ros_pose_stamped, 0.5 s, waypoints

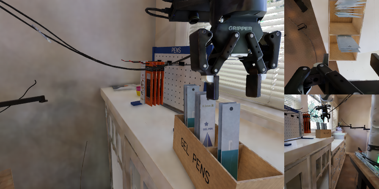R 436 -387 203, -10 -14 -99, 84 -55 -1, 70. Camera 163 -463 272, 66 70 -27, 73 -68 0
pose: {position: {x: 0.4356, y: -0.3873, z: 0.2034}, orientation: {x: 0.877, y: 0.473, z: -0.077, w: 0.038}}
gripper: {position: 0.0702}

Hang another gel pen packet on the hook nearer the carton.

pose: {position: {x: 0.4349, y: -0.3937, z: 0.1799}, orientation: {x: 0.880, y: 0.467, z: -0.076, w: 0.038}}
gripper: {position: 0.0697}
